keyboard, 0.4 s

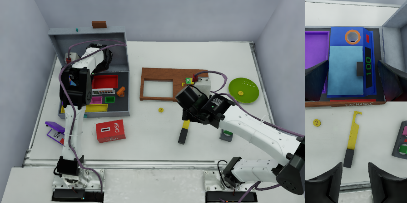R 164 785 386, 8 79 61, 99 -2 -10, 45. L -362 901 626, -88 48 -1, -4 -4 100, 87. Camera 976, 0 87 49, 100 0 0

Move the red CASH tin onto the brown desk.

R> d41 f20 w29 k4 e2 j1 x1 L> r5
